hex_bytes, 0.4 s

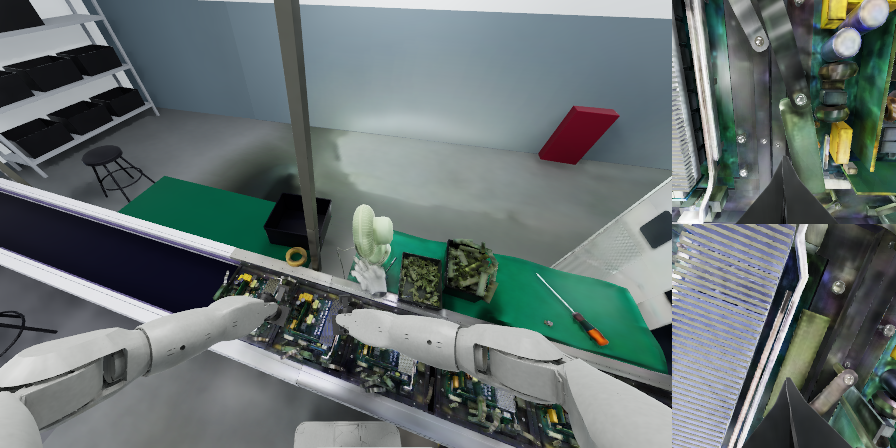R 39 953 301, -1 98 22, 100 0 5, 0. L -215 927 326, 4 98 17, 96 1 -29, 0. Base. Camera 968, 0 75 66, 100 0 0

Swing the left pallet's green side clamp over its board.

82582B6F57E17E37F9FFF83A9A382C7E47F481CFFF800800800
